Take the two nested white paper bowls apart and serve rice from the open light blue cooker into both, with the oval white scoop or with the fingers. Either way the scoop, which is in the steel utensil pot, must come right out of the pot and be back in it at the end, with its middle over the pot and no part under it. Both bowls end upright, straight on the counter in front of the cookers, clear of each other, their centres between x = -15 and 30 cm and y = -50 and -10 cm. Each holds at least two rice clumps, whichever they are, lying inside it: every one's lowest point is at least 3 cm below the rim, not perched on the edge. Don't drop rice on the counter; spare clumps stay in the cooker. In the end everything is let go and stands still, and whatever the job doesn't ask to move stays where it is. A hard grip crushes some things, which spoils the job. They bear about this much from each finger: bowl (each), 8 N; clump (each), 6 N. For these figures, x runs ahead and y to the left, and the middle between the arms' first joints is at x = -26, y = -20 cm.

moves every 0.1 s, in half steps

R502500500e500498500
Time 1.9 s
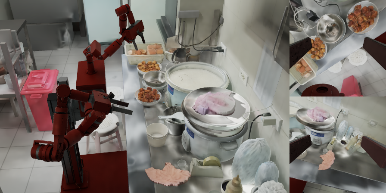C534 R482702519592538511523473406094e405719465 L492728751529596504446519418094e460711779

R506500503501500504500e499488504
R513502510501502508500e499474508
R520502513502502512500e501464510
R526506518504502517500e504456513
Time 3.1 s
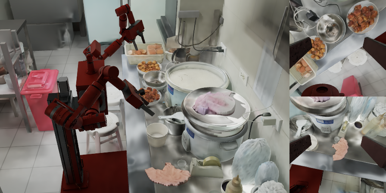C534 R509718538564576511526492404094e424684479 L492728751529596504446519418094e460711779

R567580558502504533500e596442552
R562592561503504535500e605454555
R556602564503502535500e613468556
R547610565501502535500e617482557
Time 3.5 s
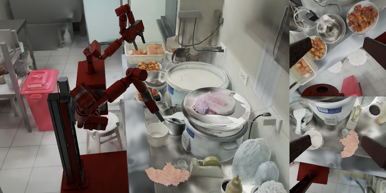C534 R521738551543589511524501403094e446676491 L492728751529596504446519418094e460711779

R538614564502504533500e615496558
R528620562502504533500e613508556
R518622561502504531500e608522553
R506620557502504529500e600532550
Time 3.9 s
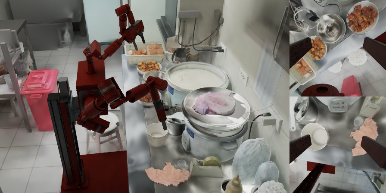C534 R526764565522597512520508402094e470678502 L492728751529596504446519418094e460711779

R496612554502502527500e588538547
R491606549502502527500e579542543
R486594542503502523500e567542540
R485578536501502518500e552538532
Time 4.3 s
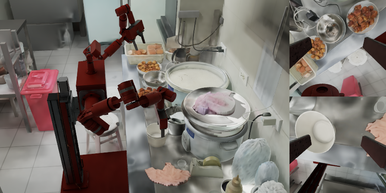C534 R523785575504599514516513402094e486687510 L492728751529596504446519418094e460711779

R486562528500502514500e543534526
R489544523501502510500e528524518
R494526513e515514510
R499508504e505504505
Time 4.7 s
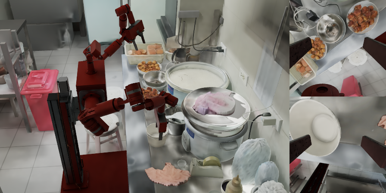C534 R521793579498599514514515402094e492692514 L492728751529596504446519418094e460711779

hold
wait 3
R500512500e509514495
R500536500500498502500e525546483
R502552500e533568478
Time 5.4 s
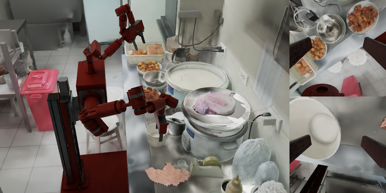C534 R522798579497599514515515402094e495697513 L492728751529596504446519418094e460711779

R504542501500502500500e525556481
R502518500e509524491
R502504500
hold
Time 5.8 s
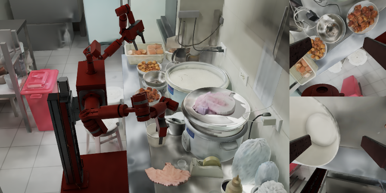C534 R521802579497599514514515402094e498703511 L492728751529596504446519418094e460711779

hold
hold
R500498500500500500475 L500500500500500500486
R500498500500500500475 L500500500500500500486
R500498500500500500460 L500500500500500500495
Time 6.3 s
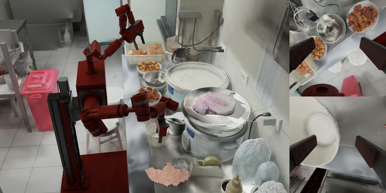C534 R521802579497599514514514402064e498703511 L492728751529596504446519418082e460711779

R500498500500500500460 Le484492510
R500500500500500500460 Le484492510
R500500500500500500466
R500498500500500500481
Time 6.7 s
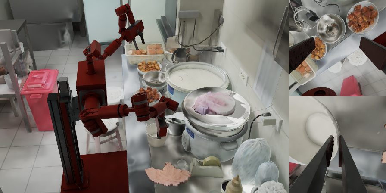C534 R521802579497599514514514402006e498703511 L492728751529596503446519418081e458710780

hold
hold
hold
hold
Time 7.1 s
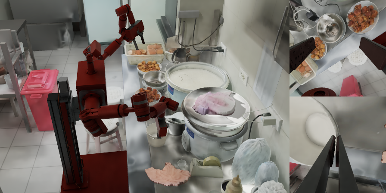C534 R521802579497599514514514402003e498703511 L492728751529596504446519418081e458710780

hold
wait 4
R495500507e502502502
R479500531e510506518
R464500558498498500500e519512537
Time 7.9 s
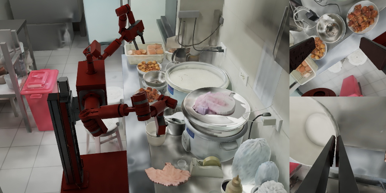C534 R519801584498599514513514402003e499704514 L492728751529596504446519418081e458710780

R447498577e527518554
R437494588e526522560
R437492586e524522562
R439492578e520522559
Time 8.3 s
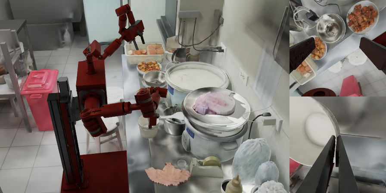C534 R506800601498599513514514402002e504708525 L492728751529596504446519418081e458710780

R451492560502500500500e514518546
R471494536e509512525
R488498514e503506510
R497500504
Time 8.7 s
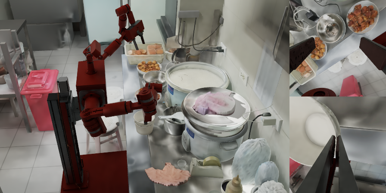C534 R501799608498599514514515402002e506710531 L492728751529596504446519418081e458710780

hold
hold
hold
R504460501e495486495
R504386501e483462492
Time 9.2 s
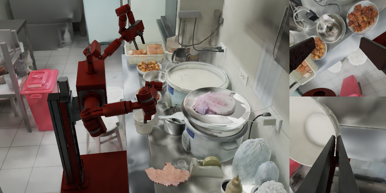C534 R501792608497599514514514402002e505709531 L492728751529596504446519418081e458710780

R498372500e481458491
R496436499e491480495
R498488500
hold
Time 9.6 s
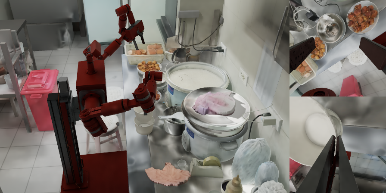C534 R501779608498599514513514402002e503704531 L492728751529596504446519418081e458710780

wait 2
R503500505e500500502
R511500520e501500518
R521502539e503500539
R527504554499500504500e502502557
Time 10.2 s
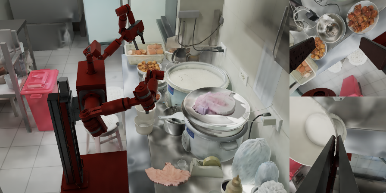C534 R504779614497599514513514402002e503704537 L492728751529596504446519418081e458710780

R533506567e502504573
R536510574e497504582
R536510578e492506588
R534508577e488508589
